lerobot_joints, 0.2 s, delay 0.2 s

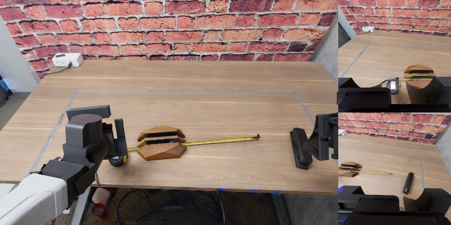R joints -24 72 66 -39 -26 -24, 321 -333 198, 76 13 -64, 17 -98 0, 59. L joints -10 73 42 0 -14 -10, 367 218 125, 86 8 -50, 12 -99 4, 74. Camera 26 22 624, 69 3 -72, 3 -100 -2
{"right_j1.pos": -24.5, "right_j2.pos": 72.3, "right_j3.pos": 66.0, "right_j4.pos": -39.0, "right_j5.pos": -25.7, "right_j6.pos": -23.8, "right_grip.pos": 79, "left_j1.pos": -10.3, "left_j2.pos": 73.1, "left_j3.pos": 41.9, "left_j4.pos": 0.0, "left_j5.pos": -13.6, "left_j6.pos": -10.2, "left_grip.pos": 100}

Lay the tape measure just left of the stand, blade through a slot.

{"right_j1.pos": -24.5, "right_j2.pos": 72.3, "right_j3.pos": 66.0, "right_j4.pos": -39.0, "right_j5.pos": -25.7, "right_j6.pos": -23.8, "right_grip.pos": 79, "left_j1.pos": -10.4, "left_j2.pos": 73.0, "left_j3.pos": 41.4, "left_j4.pos": 0.3, "left_j5.pos": -13.8, "left_j6.pos": -10.4, "left_grip.pos": 100}
